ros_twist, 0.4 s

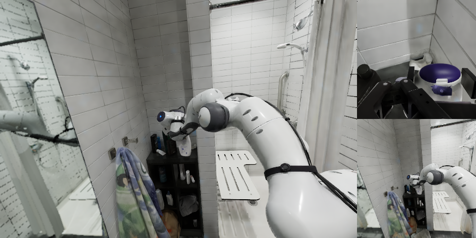R 882 76 360, 63 -52 -58, -64 -76 -1, 62. Camera -165 320 757, 95 -19 -26, -23 -97 -11

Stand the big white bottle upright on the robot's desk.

twist: {linear: {x: -0.139, y: 0.038, z: 0.024}, angular: {x: -0.01, y: 0.00, z: -0.27}}
gripper: {position: 0.022}
